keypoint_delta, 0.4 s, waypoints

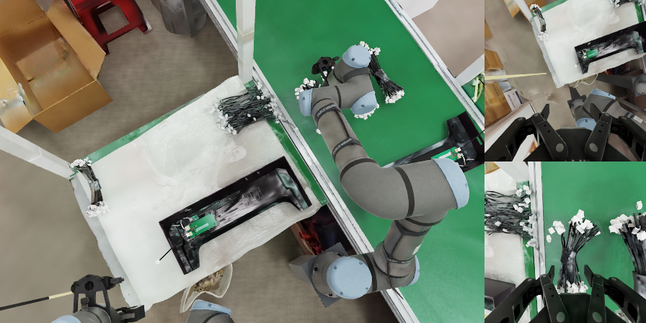R 285 1354 533, -18 98 -10, 85 21 48, 66. L -296 1001 -139, 0 100 1, 99 0 17, 87. Camera 1421, 0 97 23, 100 0 0

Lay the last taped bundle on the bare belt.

R529371486496499498504501502 L500500500504500500495500499
